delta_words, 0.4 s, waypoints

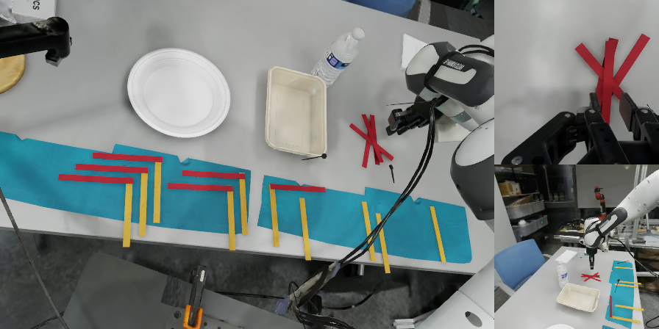R 635 780 482, 0 100 1, -98 0 -22, 27. Camera 865, 29 88 38, 95 -31 0

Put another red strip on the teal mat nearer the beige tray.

R left 3 down 42 near 35 tipaway 0 close 1
